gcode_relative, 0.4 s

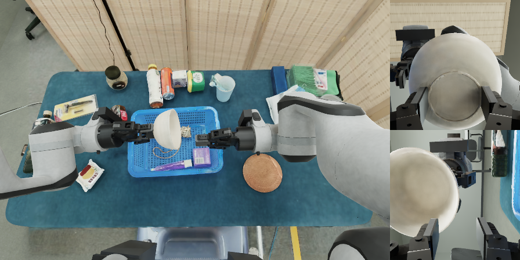R 437 -4 241, -14 99 0, 0 0 -100, 35. L 437 142 282, 13 -97 19, -3 19 98, 48. Camera 228 -14 834, 38 5 -92, 10 -99 -1

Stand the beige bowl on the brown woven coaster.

T1 G91 G1 X5.7 Y31.0 Z-0.4 A0.0 B0.0 C0.0 S35.1
T2 G91 G1 X-1.0 Y1.0 Z-0.9 A-0.3 B0.0 C0.2 S7.6
